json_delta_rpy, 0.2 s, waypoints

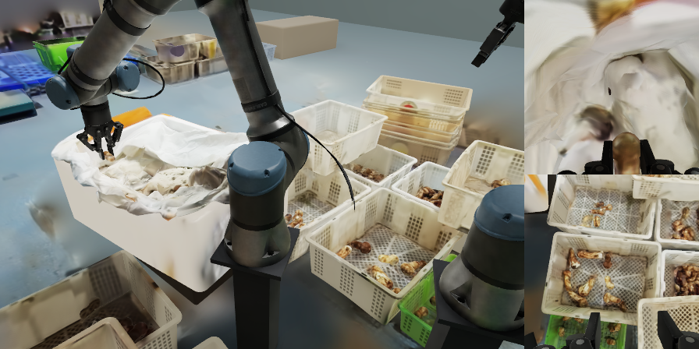R 499 -206 752, 13 33 -93, 93 -36 0, 50. L 182 789 464, 6 7 -100, 91 -41 2, 25. Camera -580 16 979, 81 28 -52, 33 -94 0

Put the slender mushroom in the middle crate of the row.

{"right": {"position": {"x": 0.0, "y": 0.1, "z": 0.0}, "grip": 0.56}, "left": {"position": {"x": -1.1, "y": 1.1, "z": 5.2}, "rotation": {"roll": 0.2, "pitch": 0.0, "yaw": 0.1}}}
